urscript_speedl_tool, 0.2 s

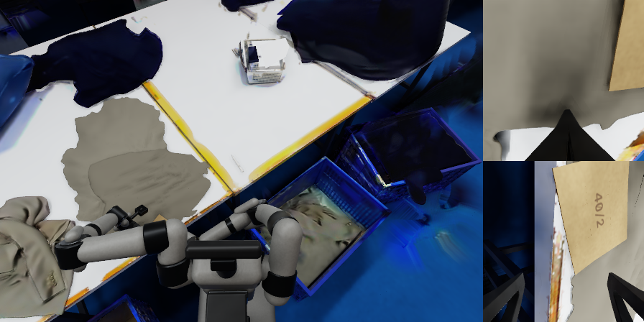R -318 1195 399, -51 73 46, -50 -69 52, 74. L -507 1197 394, 1 100 0, 83 -1 -56, 0. Camera 1220, -1 83 55, 100 1 0

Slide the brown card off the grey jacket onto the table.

speedl(in_tool([0.039, 0.002, 0.024, -0.05, 0.07, -0.07]), a=5) # right
rq_move(48) # right
speedl(in_tool([-0.001, -0.001, 0.005, 0.00, 0.00, 0.00]), a=5) # left
rq_move(255) # left
